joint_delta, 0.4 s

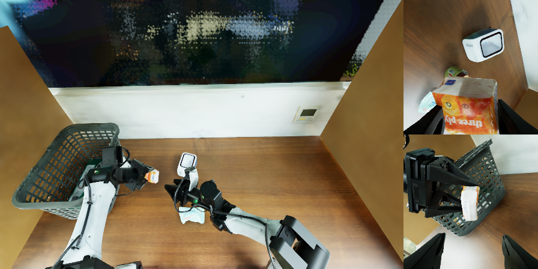R joints 46 89 44 40 -15 33, 291 123 249, 47 88 -8, 70 -43 -56, 50. L joints 9 79 76 -57 27 -52, 339 227 249, 51 -38 -77, 62 -45 64, 50. Camera -48 -7 894, 69 1 -73, 0 -100 -2

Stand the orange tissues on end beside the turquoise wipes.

R507588598490491446499 L500500500500500500489
